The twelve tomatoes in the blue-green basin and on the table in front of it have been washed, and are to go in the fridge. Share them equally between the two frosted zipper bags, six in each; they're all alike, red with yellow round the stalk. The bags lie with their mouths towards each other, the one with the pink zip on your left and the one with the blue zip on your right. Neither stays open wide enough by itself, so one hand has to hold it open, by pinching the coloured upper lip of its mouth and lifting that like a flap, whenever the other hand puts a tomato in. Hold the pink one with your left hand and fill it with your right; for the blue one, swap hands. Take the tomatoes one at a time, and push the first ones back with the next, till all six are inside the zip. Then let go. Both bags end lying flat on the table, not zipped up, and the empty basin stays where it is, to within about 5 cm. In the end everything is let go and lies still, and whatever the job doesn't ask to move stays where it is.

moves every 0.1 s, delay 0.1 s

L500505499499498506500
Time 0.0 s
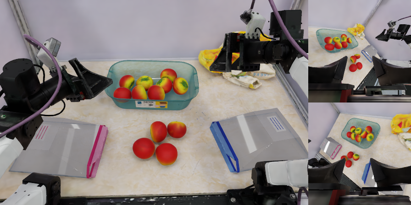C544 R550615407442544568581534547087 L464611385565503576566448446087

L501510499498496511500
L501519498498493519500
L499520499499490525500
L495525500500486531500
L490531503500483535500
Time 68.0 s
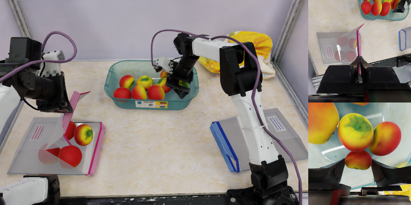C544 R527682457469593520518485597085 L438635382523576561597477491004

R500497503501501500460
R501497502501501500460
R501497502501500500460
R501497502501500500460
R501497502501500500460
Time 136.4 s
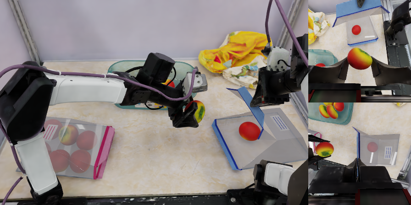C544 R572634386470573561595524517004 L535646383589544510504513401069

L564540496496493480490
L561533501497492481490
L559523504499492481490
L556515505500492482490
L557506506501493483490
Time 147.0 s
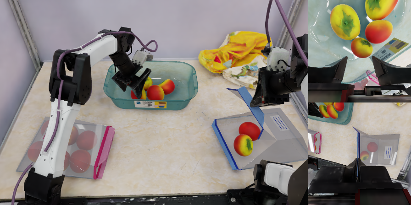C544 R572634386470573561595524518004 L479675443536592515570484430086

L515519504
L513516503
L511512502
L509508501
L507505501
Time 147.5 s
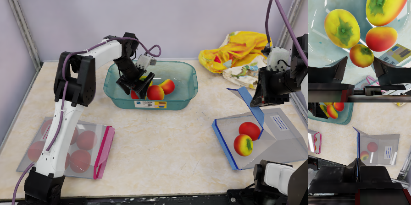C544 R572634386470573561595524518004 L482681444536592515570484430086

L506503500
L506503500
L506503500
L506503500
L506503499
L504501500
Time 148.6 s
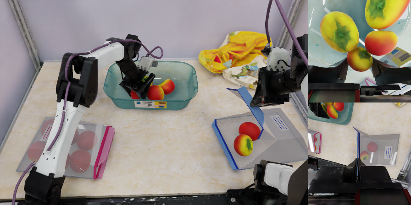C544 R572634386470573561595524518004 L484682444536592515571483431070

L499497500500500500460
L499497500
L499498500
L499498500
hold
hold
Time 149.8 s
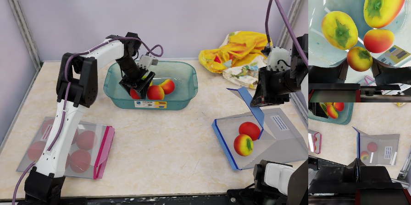C544 R572634386470573561595524518004 L484679444536592513570482431070

L517404492512508485490
L521396488514509483490
L529404476514510482490
L537416466513511482490
L548437454512512482490
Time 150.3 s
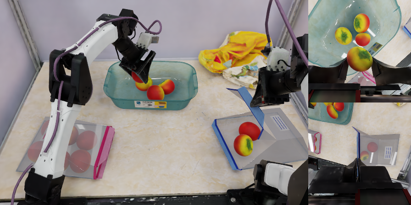C544 R572634386470573561595524518004 L488653442548585522565483426070

L557454448512512480490
L561470449513511479490
L562475454515509477490
L563478460517508475490
L563478462519508473490
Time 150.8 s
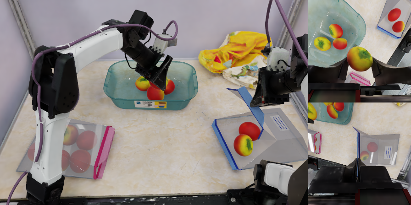C544 R572634386470573561595524518004 L506646420562576521551481416070

L565480463519507472490
L565481464520507472490
L566484467520506472490
L565487471520506472490
L563493477519505473490
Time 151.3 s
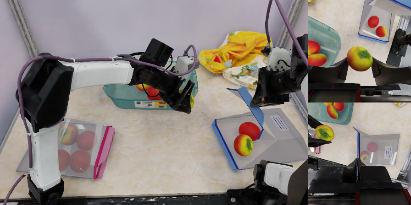C544 R572634386470573561595524518004 L528652400577560520537484409070

L562497482519504473490
L560509492517503474490
L555524497515503476490
L550526502514503477490
L547518506514503477490
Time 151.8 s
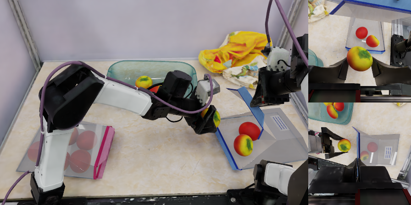C544 R572634386470573561595524518004 L549664392589541520526491404070

L545504507514503476490
L546494506514503476490
L547482508514502478490
L547475508512502480490
L540480506509501485490
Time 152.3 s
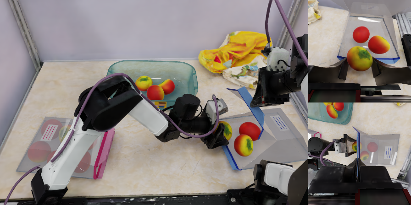C544 R572634386470574561595524517004 L562679393594528519521496402070

L535483506507500489490
L529484506506500491490
L525485504505500492490
L518489502504500494490
L512494500503499496490
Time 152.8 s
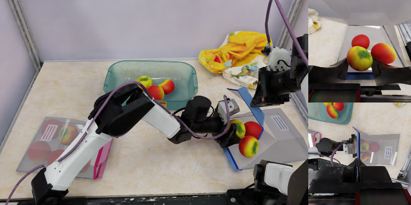C544 R572634386470574561595524517004 L573679395596521519520499402070

L507494499502499496490
L506492500502499496490
L505491500502500496490
L505490500502500496490
L504490500503500496490
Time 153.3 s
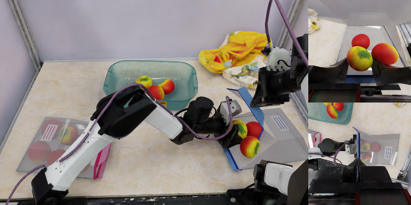C544 R572634386470574561595524517004 L575680395596521519520499402070

L504490500503500496490
L504490499503500496490
L504490499502500496490
L504491500502500496490
L503492500502500497490
L502493501502500497490
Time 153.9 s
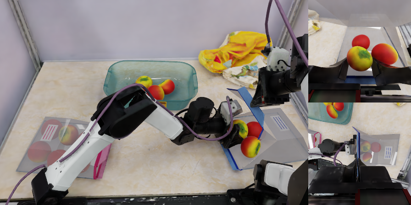C544 R572634386470574561595524517004 L575679395596519520521500402070

L501494501
L501496500
L500498500
hold
hold
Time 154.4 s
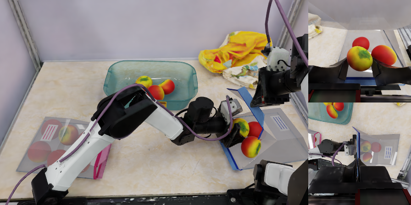C544 R572634386470574561595524517004 L576677396596517521521501402070

hold
L499501500500500501517
L499501500500500501517
L499501500500500501517
L499502500
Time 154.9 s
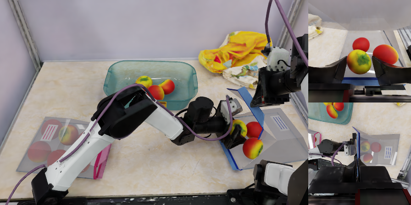C544 R572634386470574561595524517004 L576677396597516521521501402085

L499503499
L499503499
L499503499
L492500498
L486498497
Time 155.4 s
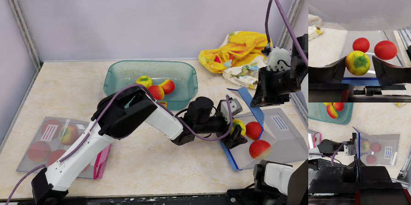C544 R572634386470574561595524517004 L576677396597516521521501402086

L473489495
L463478494
L456456497499498500500
L454439503499496498500
L452434515496491501500
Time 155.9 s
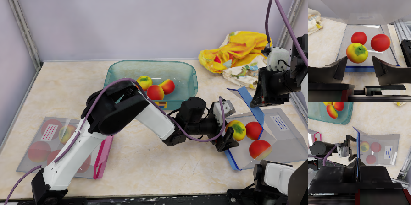C544 R572634386470574561595524517004 L567673392596520521521500402086

L450439522491487505500
L449452529486482511500
L447466531481478516500
L444480536477474519500
L443483540475472520500
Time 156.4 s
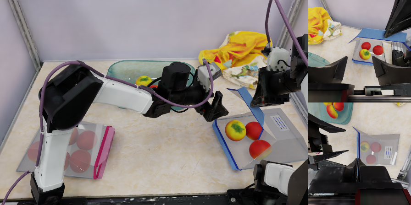C544 R572634386470574561595524517004 L552644400591523534536496407086

L436495544474469521500
L430507546473467521500
L427526544472466522500
L426538541472466522500
L430549538472466521500
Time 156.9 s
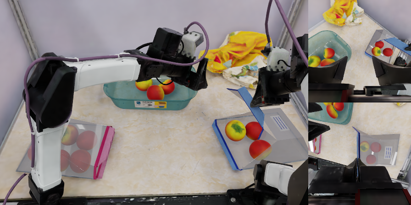C544 R572634386470574561595524517004 L532636418570547554567484427086

L434560537472467521500
L438566532472468521500
L441563528474469521500
L447552522477471519500
L452542518479473517500
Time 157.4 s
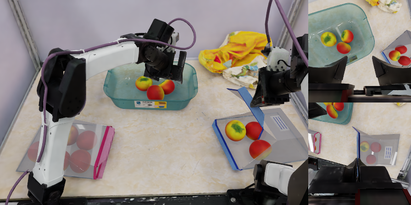C544 R572634386470574561595524517004 L512650433538573557590485460086

L458535512482476514500
L462532508483478513500
L469528501486484511500
L476522497490488509500
L480518494492492507500
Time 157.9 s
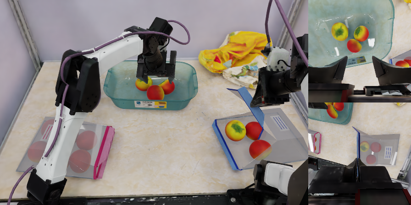C544 R572634386470574561595524517004 L503657440518584551598490482086

L484515495494494505500
L486513497495495504500
L487512498496495504500
L489511499497495504500
L491510500497496503500
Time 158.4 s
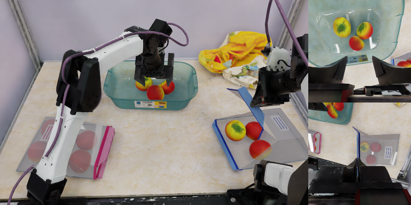C544 R572634386470574561595524517004 L501658438513587548599493486086

L495508500498498502500
L498504499
hold
L501497500
L502497500
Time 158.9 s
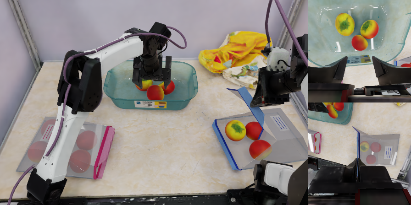C544 R572634386470574561595524517004 L499661438509588546599495489086

L502497500
L501497500
L501498500
L501497500
L501498500
L501498500
L501498500
L501498500
L501498500
hold
L501498499
hold
L500498499
L500498500
L501507503501501500500
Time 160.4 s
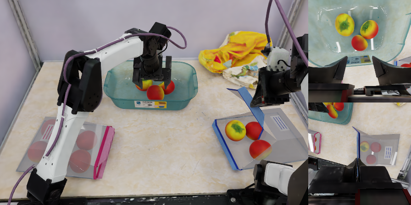C544 R572634386470574561595524517004 L499662438509588546599495489086

L502514506501503500500
L502525510501504501500
L503532514501504501500
L504535516501503501500
L503542517
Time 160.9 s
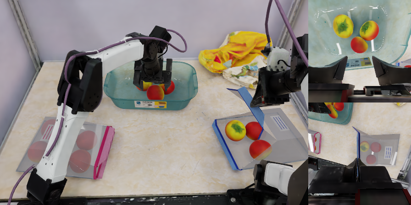C544 R572634386470574561595524517004 L500665440511587548599495487086

L502547515498502502500
L501549513497501502500
L500544511496501502500
L501538510497501502500
L501532507497501501500
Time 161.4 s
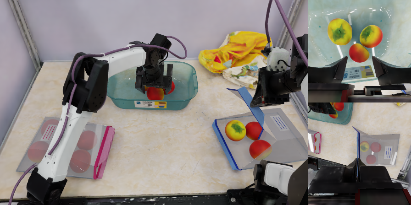C544 R572634386470574561595524517004 L500675444510587549599496487086

L501526507
L501519506
L500518505
L499519503498501501500
L499519502497501501500
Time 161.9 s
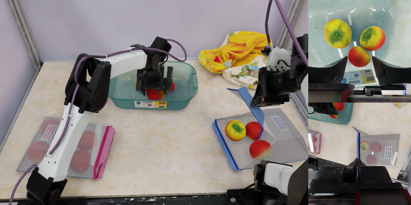C544 R572634386470574561595524517004 L501678446511586549599495487086

L499519502497501502500
L498520501497501502500
L499517501497501502500
L500509502
L501499503500501499460
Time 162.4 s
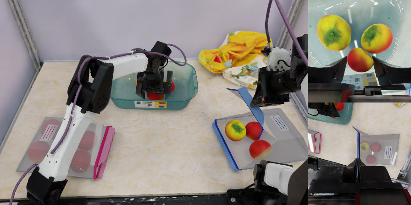C544 R572634386470574561595524517004 L500683445509588547599497486086

L502493503501501499460
L501495501501500499460
L500496501501500499460
L500496501501500500460
L500497500500500500460
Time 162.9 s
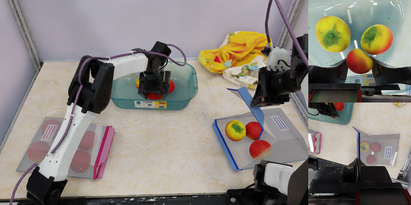C544 R572634386470574561595524517004 L500684446510588546599496485068

L500496500
L501496500
L500497500
L500497500
hold
hold
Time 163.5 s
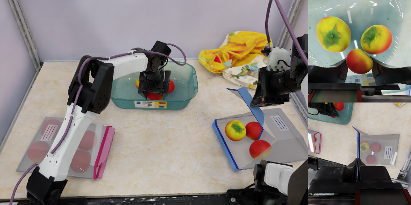C544 R572634386470574561595524517004 L500683446510588546599496485068

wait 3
L500492499501501499490
L500485498502502498490
L500469495504504497490
L501453492505507495490
L504432487508510493490
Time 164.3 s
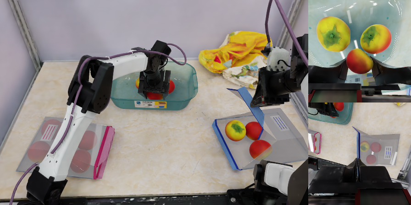C544 R572634386470574561595524517004 L500682446511588546599496483068

L507417485510512491490
L511413481511515491490
L514417477510516491490
L520431466509518491490
L527440455509520491490
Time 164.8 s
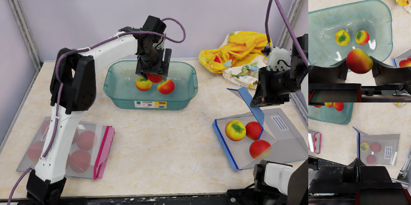C544 R572634386470574561595524517004 L502653443526579555595490471068

L535451442511522490490
L539459434512523489490
L542468433515523486490
L544473436516522484490
L545480439517521483490
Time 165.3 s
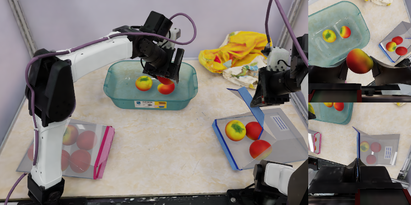C544 R572634386470574561595524517004 L513639420546572553583486447068

L547482440518521482490
L549486441518521481490
L550489442518521480490
L553495446518521479490
L554501449518520479490
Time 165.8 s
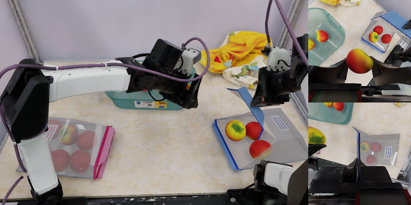C544 R572634386470574561595524517004 L528641395567557547564487425068

L556510457517519479490
L558517463516519479490
L558529476515518480490
L555541484514517482490
L551540489514517483490
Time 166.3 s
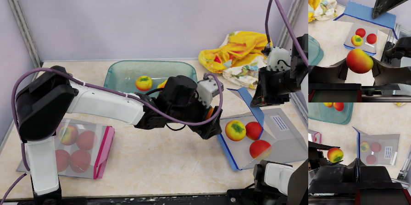C544 R572634386470574561595524517004 L547653380584540537543491410068

L549530490514517481490
L548518489513516481490
L548509489512515480490
L549497491511513481490
L548491493509510483490
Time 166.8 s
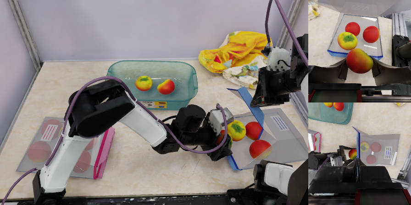C544 R572634386470574561595524517004 L561675379591531526529497404068

L543487494507507486490
L539487495505505489490
L532489494504504491490
L527492495503504493490
L519498494502503495490
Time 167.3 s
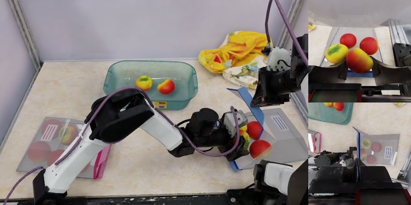C544 R572634386470574561595524517004 L574676381595521523524500403068

L514503493501503497490
L509504492501503498490
L506503491501503498490
L505500491501503498490
L505499491501502498490
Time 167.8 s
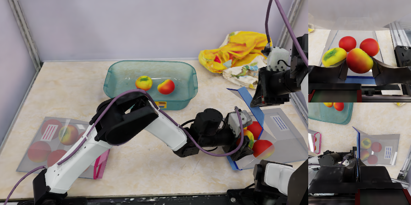C544 R572634386470574561595524517004 L578676382595520523523500403068

L505498491501502497490
L505498491501503497490
L504497492501502497490
L504497493501502497490
L503495495501502497490
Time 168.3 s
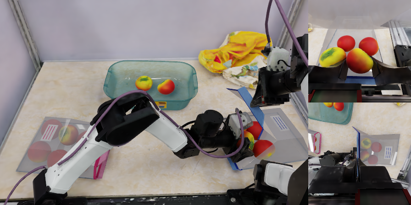C544 R572634386470574561595524517004 L579677380596520522522500402068

L502494497501501497490
L501496499
L500497499
hold
hold
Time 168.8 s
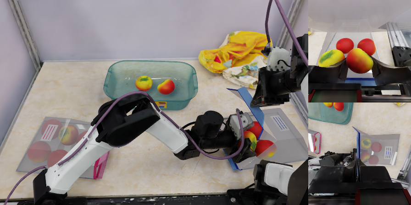C544 R572634386470574561595524517004 L580675379596516521521501402068

L499502501
L499502501
L499502501
L499502501
L499502501
L499502501
L499502501
L499502501
L499502501
L499502500
L499502501
L499502501500500501519
L499502500500500501519
L499502500500500501518
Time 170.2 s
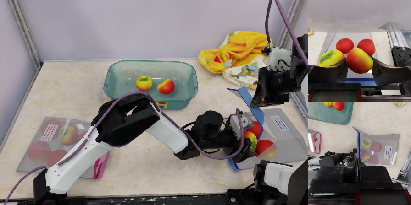C544 R572634386470574561595524517004 L580675379597516521521501402076

L499502500
L499502500
L499502501
L499502500
L492499499
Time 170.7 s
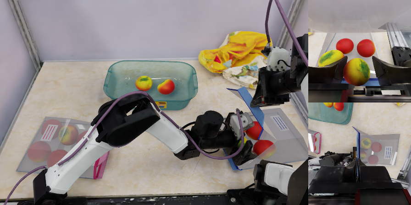C544 R572634386470574561595524517004 L580675379597516521521501402086

L486497498
L474489496
L466473495
L460450501501500496500
L456435510502500493500
